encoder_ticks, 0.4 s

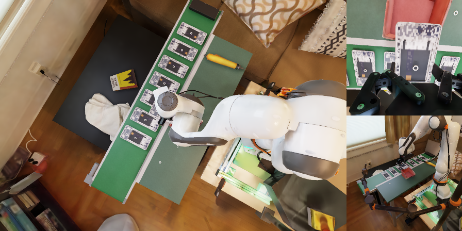R joints 20 7 -4 -144 4 153 6, 458 138 396, 2 3 -100, -11 99 3, 80. Camera 374 217 1407, 5 -8 -100, -85 -52 0
2281,2130,2007,415,2091,3786,2120,80

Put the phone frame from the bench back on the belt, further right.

2334,2197,2025,513,2060,3738,2231,40
